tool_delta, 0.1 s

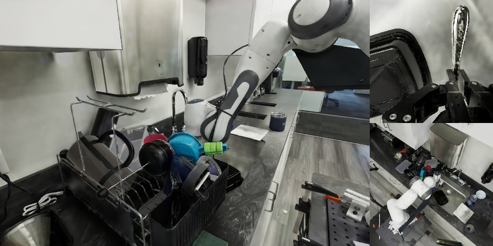R 36 495 663, 0 100 0, -96 0 -27, 11. Camera 437, 0 34 94, 100 1 0

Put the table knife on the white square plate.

R500499501501500500489
